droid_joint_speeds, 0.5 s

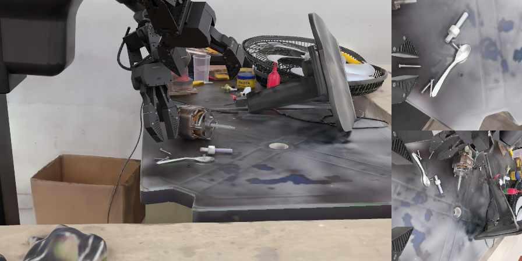R joints -34 -120 62 -131 -64 -4 37, 327 -292 230, 29 64 -71, 91 -41 0, 96. L joints -56 31 -88 -121 113 47 68, 248 -63 37, 21 -27 -94, -78 -63 0, 31. Camera 232 -1278 428, 7 95 -30, 100 -7 0

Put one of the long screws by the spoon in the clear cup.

[-0.01, -0.02, 0.01, 0.00, -0.02, 0.00, -0.01, 0.11, 0.00, 0.00, -0.01, 0.01, -0.02, -0.01, -0.02, 0.74]
